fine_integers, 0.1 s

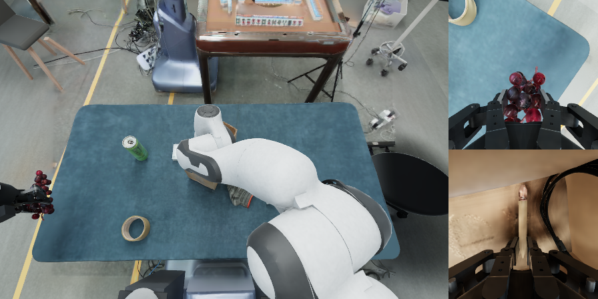R 542 62 30, -16 9 -98, -80 57 19, 11. L 319 553 221, 0 -1 -100, -53 85 0, 41. Camera 243 -27 862, 40 1 -91, 3 -100 0
54244,6153,2994,13923,-26910,-2423,1090,31900,55287,22087,8729,-30164,81,4079

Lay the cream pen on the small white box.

53851,5201,6770,13874,-26856,-2476,23,31919,55271,22109,8727,-30164,79,85
